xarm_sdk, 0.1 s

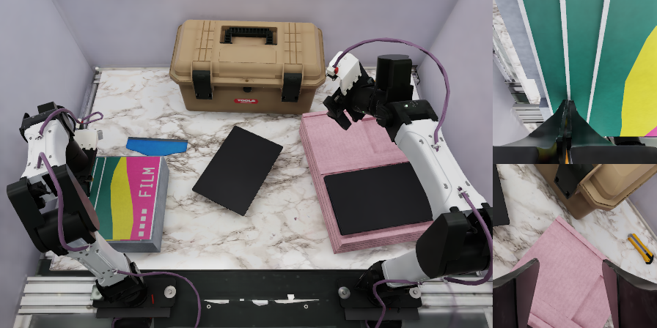R 413 -207 260, 69 48 -55, 70 -63 33, 72. L 242 440 111, 2 1 -100, 0 -100 -1, 0. Camera -156 25 960, 49 0 -87, 0 -100 0
right.set_servo_cartesian([413.3, -207.1, 259.7, 148.8, -50.1, 73.1])
right.set_gripper_position(715)
left.set_servo_cartesian([241.8, 439.8, 111.3, -179.6, -0.9, 0.0])
left.set_gripper_position(0)

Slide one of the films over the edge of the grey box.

right.set_servo_cartesian([436.2, -133.2, 243.1, 129.4, -44.8, 104.2])
right.set_gripper_position(650)
left.set_servo_cartesian([238.3, 432.9, 101.6, -179.8, 0.0, -0.1])
